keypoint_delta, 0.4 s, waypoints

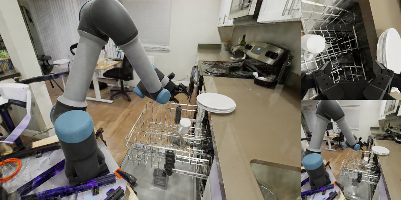R 204 396 817, 75 66 0, 61 -69 -39, 81. Camera 405, 0 44 90, 100 0 0

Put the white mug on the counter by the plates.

R570626508398473627434603567
